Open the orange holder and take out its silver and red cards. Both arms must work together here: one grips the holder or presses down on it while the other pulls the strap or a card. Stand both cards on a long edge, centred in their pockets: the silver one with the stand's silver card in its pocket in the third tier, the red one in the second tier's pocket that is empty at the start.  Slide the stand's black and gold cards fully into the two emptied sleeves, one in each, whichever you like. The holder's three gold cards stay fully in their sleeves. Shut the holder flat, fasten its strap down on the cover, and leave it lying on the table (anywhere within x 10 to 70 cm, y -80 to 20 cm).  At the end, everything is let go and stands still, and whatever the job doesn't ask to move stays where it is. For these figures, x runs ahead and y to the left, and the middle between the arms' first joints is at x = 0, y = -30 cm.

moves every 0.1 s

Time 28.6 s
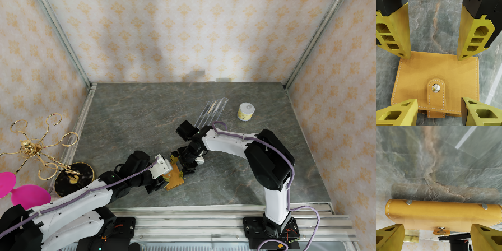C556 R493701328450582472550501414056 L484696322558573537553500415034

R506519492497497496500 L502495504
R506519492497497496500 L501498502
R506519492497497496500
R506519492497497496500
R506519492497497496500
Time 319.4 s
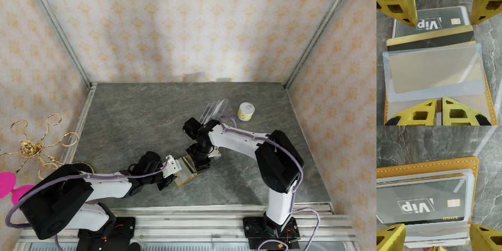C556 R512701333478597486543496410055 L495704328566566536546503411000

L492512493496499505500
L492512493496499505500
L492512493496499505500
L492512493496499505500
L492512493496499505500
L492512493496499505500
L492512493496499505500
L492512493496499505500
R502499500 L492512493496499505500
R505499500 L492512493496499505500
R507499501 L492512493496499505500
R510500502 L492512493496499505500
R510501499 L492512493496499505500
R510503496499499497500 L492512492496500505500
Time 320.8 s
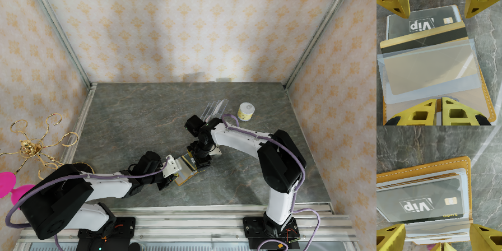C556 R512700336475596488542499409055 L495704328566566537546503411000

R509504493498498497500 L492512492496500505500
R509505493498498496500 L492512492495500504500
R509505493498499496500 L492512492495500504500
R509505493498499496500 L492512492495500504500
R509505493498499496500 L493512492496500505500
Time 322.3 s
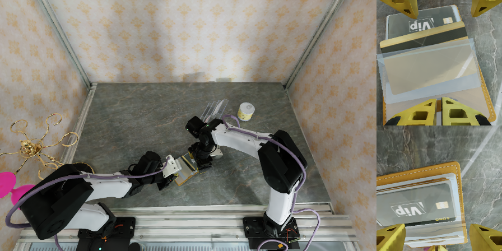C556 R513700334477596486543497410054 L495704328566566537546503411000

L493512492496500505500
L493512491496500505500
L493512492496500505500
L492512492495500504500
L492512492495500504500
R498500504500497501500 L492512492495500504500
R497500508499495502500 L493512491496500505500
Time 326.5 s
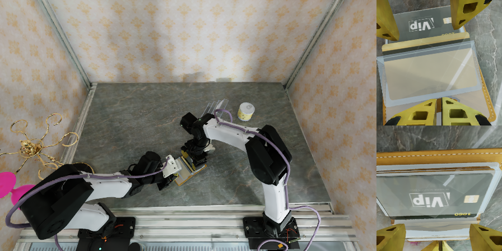C556 R507701336476594477559496420054 L495704328566566537546503411000

R491501497 L493512491496500505500
R492501497 L493512492496500505500
R492501497 L492512492496499505500
R493501498 L492512492495500504500
R494501498 L492512492495500504500
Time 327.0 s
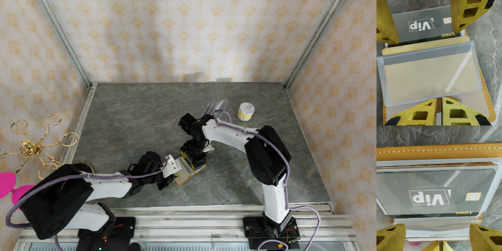C556 R506701336476595478559496419054 L495704328566566537546503411000

R495501499 L492512492496500504500
R496500498 L493512491496500505500
R497500498 L493512492496500505500
R497500498 L492512492495499505500
R497500498 L491505491495500504500
R497500498 L490498490495500504500
R497500498 L485491487496500505500
L485485487497500504500
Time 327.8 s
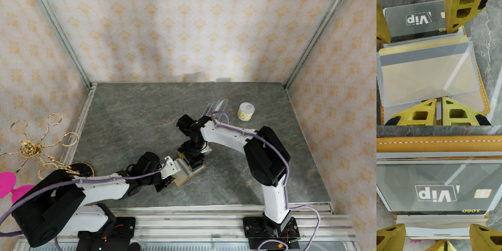C556 R503701335473594479560499420054 L492704325563570534546501411000

R506500502 L488485491
R508501502 L491483496500496502540
R506502499500500497500 L494481499500493502540
R505502498500500497500 L497482502501494501529
R505502498500500497500 L502476505503493499505
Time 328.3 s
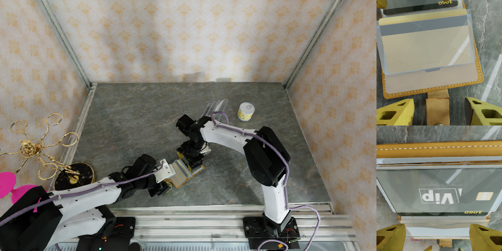C556 R503701335473594478560499420054 L485705319554578531551499414042

R504502499500501497500 L505472508504492498500
R503502499 L508467510505492496500
R502502498 L510464513506492495500
R502502498 L510464513506491495500
R501502498 L510465512506491496500
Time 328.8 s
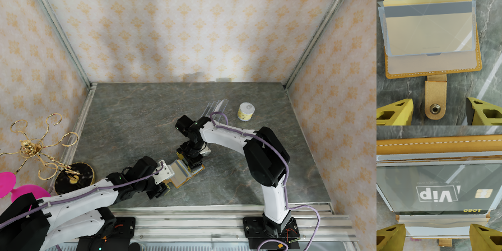C556 R502701334473594478559498419054 L483703317547582532557500418042

R502503499 L511466513506493495500
R503503500 L512468514507495494500
R503502500 L513470515507496492500
R504502500 L515470514508498491500
R504503500 L517469515508498491500
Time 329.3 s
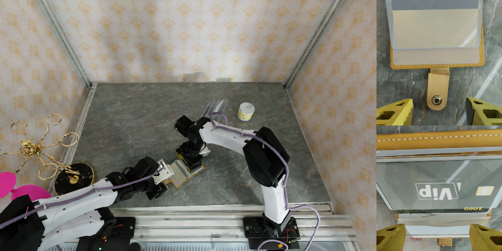C556 R502701334473594478559498419054 L481702317543584533561501421042

R504503500 L518469515509499491500
R504502500 L516473514508499491500
R504502500 L511483509505500494500
R504502500 L506491506503500496500
R503502500 L505494505502500497500
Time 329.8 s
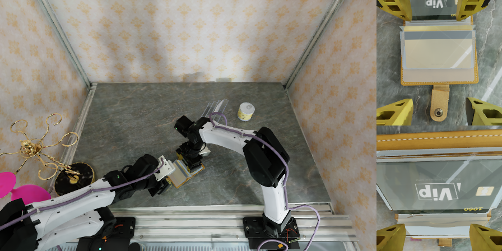C556 R502702334473594478559498419054 L485696320547579538561502421042

R503502500 L504495504
R502501500 L503496503
L502498502
hold
hold
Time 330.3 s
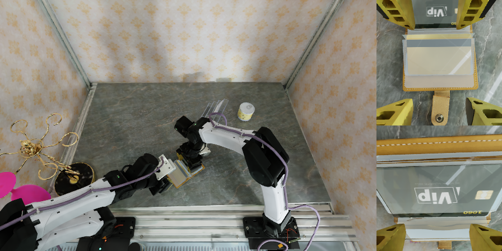C556 R502702334474594479559498419054 L486695321549578540562502421042

hold
hold
hold
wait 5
R497490496
R494480492
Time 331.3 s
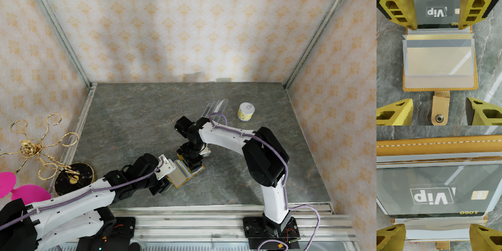C556 R503702333475594477559496420054 L486695321549578540562502421042

R488479488
R482479489
R480486490502501503500
R481492492502501503500
R486495497502502503500
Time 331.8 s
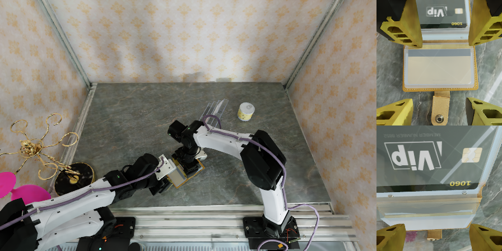C556 R498700327478594476561494421054 L486695321549578540562502421042

R488497501502502503500
R489499504503502503500
R488502504503502503500
R487504503503501504500
R487506502502501503500
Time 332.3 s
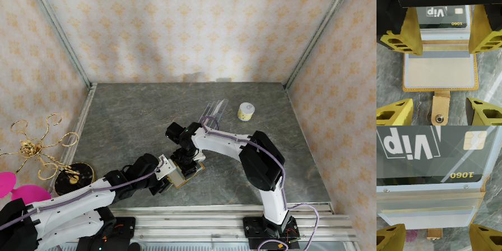C556 R497701326477594476560494420054 L486695321549578540562502421042

R488507502502501503500
R491506502502501503500
R490505502502501503500
R491506501502501503500
R492506500502501502500
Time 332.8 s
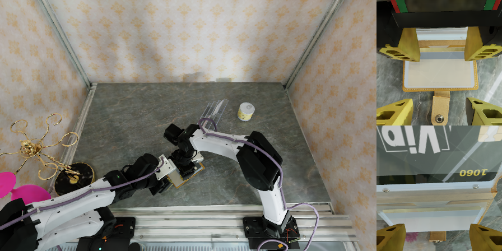C556 R495703325476594477560495420054 L486695321549578540562502421042

R494505501
R495504502
R496503502
R496503502
R496503502
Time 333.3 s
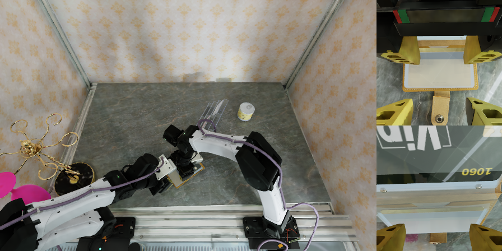C556 R494703325476594477560496420054 L486695321549578540562502421042

R496502502
R498502501
R499502501
hold
hold
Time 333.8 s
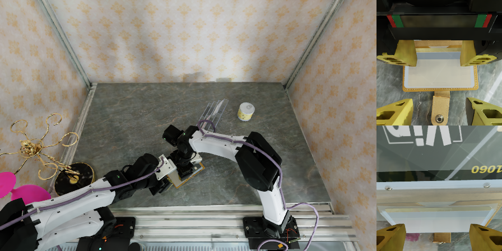C556 R493704326475594478560498420054 L486695321549578540562502421042

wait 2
R502497500
R502493500
R507483504
R512473508
R514470508
R514467507
R512465508502492504500
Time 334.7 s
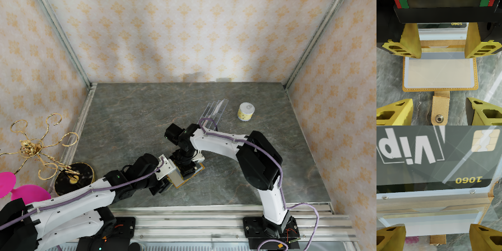C556 R496703326478595476559493419054 L486695321549578540561502421042

R509462507503484508500
R508459507505478512500
R508458507506474514500
R507458504505471516500
R507459502504470516500
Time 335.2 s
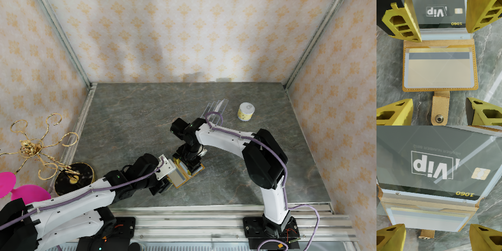C556 R502699329478594474576501435054 L486695321549578540561502421043

R506460501504469517500
R506459500505469518500
R506458500506469520500
R507458500506470521500
R508460500506470521500
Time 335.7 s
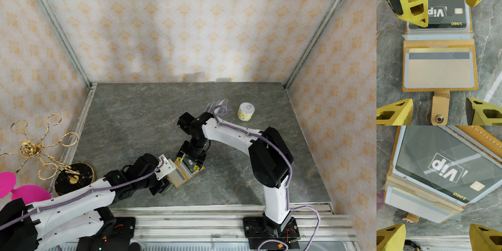C556 R506695331474592470592515464054 L486695321549578540561502421043

R509463499506470520500
R510465497506470520500
R510466496507470521500
R511466496508471522500 L499505499
R512467496508472522500 L499509499
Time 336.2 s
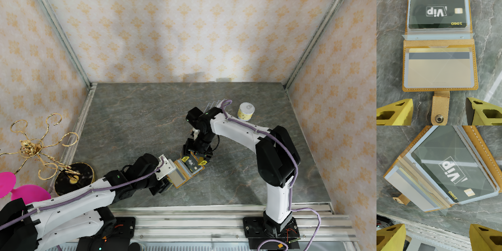C556 R510691333468589467595532496054 L486695321549578540561502421043

R512468495508472522500 L499513498
R511469495508472522500 L499516498500499500500
R512470495509472522500 L498518498
R512470495510472523500 L499518499
R512470495511473523500 L500515500
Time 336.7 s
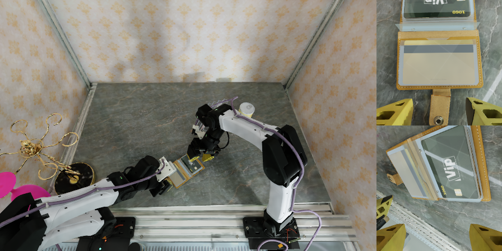C556 R516689335463586465584547527054 L485700320548579539562501421043

R512470495511473524500 L500512500
R511471495512474524500 L500510500502498499500
R511472495512474525500 L500510500
R510473495513475525500 L500512500
R510473496513475525500 L499513501
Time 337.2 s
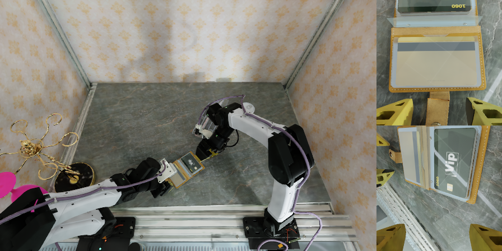C556 R522689336457582463562557554054 L486704320548579538561501421043

R510473496514476526500 L498510500
R509474497515476526500 L498506500
R509476496516477526500 L498504500
R508476496517477526500 L498504500
R508478497518478526500 L497504499
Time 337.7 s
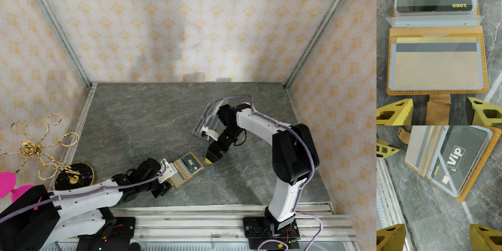C556 R528690337450578462532558575054 L486704321549578539562501421043

R506479499518479527500 L496505499
R505481500519480527500 L496505499
R503483501521480527500 L497502501
R501486503522481527500
R498487505523481528500
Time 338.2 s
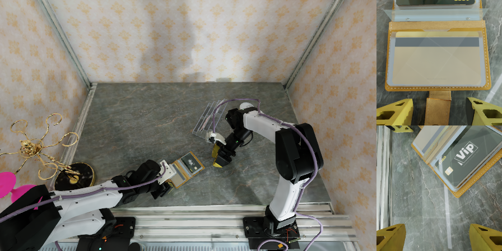C556 R532692337443573462502548588054 L486706320548578540563502422043

R496488507524482528500
R495490507524483527500
R494493506524484527500
R493495507524484526500
R493491507519489522500
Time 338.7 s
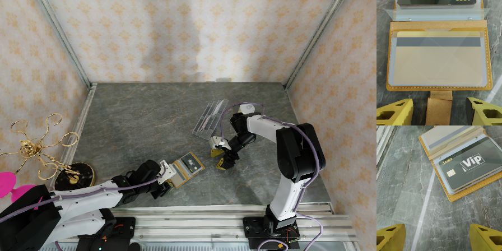C556 R533695337435568466475523594054 L485706320548578540563502422043

R492492508517491520500
R492493507514492518500
R493494506513492518500
R493494505509495515500
R493494504506498513500
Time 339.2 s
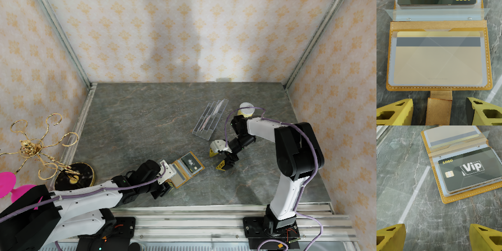C556 R532698338431565468463507593054 L485706320548578540563502422043

R493494504504499511500
R493491505502500510500
R494489504501500509500
R494487503501501509500
R494485503501501509500
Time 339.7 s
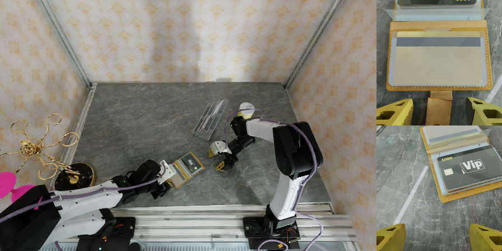C556 R532700339430564469462504592054 L485706320548578540563502422043

R494485503501501509500
R494485503500501509500
R495486502500501508500
R496488502500501506500
R497491501500500504500
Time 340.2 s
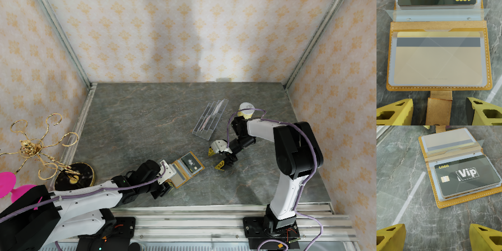C556 R530698339426560469463501593054 L485706320548578540563502422043

R498493501
R500495501
R500496501
R501497501
hold
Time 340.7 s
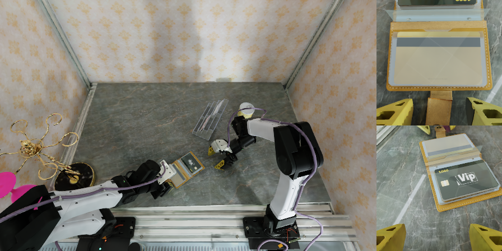C556 R530697339425558469462501593054 L485706320548578540563502422043

hold
hold
hold
hold
L500500500500500500466
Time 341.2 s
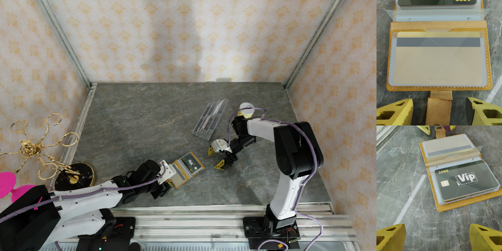C556 R530697339425558469462501593054 L485706320548578540563502422034

L500500500500500500466
L500500500500500500482
L500501500500500500488
L500501500500500500488
L500501500500500500488
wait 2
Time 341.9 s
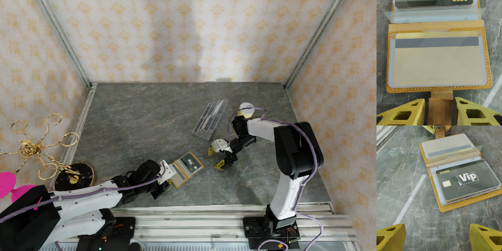C556 R530696339425558469462501593054 L486705320548578540563502422021

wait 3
L500501500500504500490
L500500500500508500490
L500500500500511500490
L500500500500513500490
L501501499500515501490
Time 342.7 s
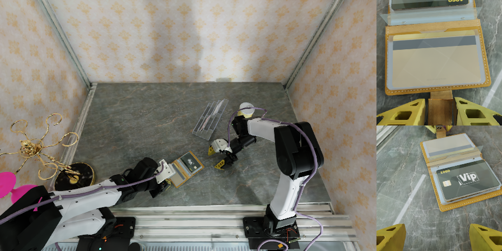C556 R530696339425558469462501593054 L485705321552577537557501418020

L502500497500516501490
L502500497500517501490
L502500497499518501490
L502500497499514502490
L502499497499510502490
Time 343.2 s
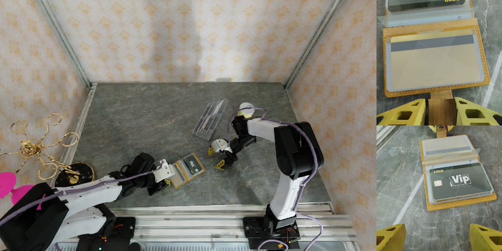C556 R530697339425559469462501593054 L485706321557577530544502410020

L502499497499507502490
L502499497498505501490
L502499496498504501490
L502499496497504501490
L501499496497503501490
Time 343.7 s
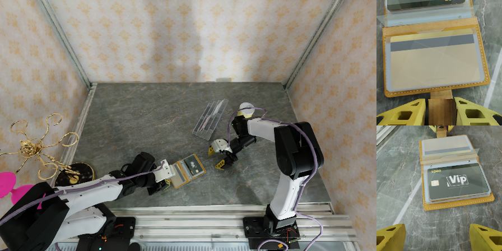C556 R530697339425559469462501593054 L485706321557577528542503409020

L501500497498503500490
L501500497
L501499499
L501499500
hold
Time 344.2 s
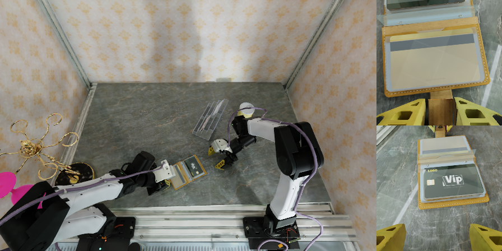C556 R530697339425559469462501593054 L485706320557578526539502408020

hold
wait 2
L501497500501499496490
L500495500503499493490
L500493500505499490490
L500491501508499488490
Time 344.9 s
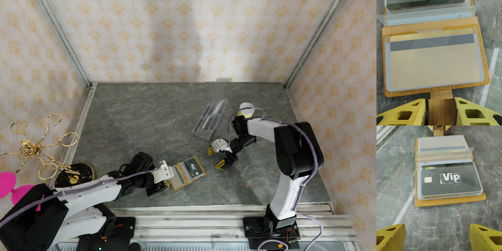C556 R530697339425559469462501593054 L485705319561575525539500408020

L501489503509499487490
L502488504510499486490
L503489505508499489490
L503490506507499492490
L504491506506499495490
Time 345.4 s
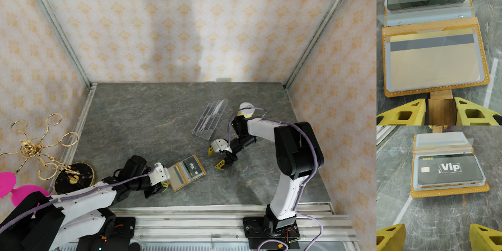C556 R530697339425559469462501593054 L484704318567569528539500408020

L503491506506499495490
L503491507506498495490
L503492507506498495490
L503492507506498496490
L503492507505499497490
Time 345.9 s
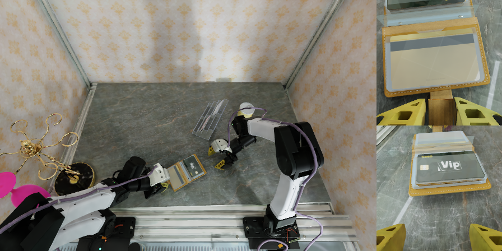C556 R530697339425559469462501593054 L485704318569566530539502408020

L502493506503499498490
L501496504
L500499503
hold
hold
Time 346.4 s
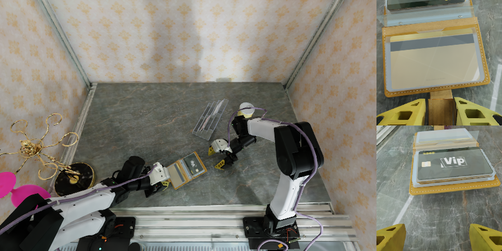C556 R530697339425559469462501593054 L485702319570564532539503408020

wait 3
R495507503500499499500
R491514505500497499500
R486519507500496499500
R482526506499495498500
R478528501498494498500
R476525500498495497500
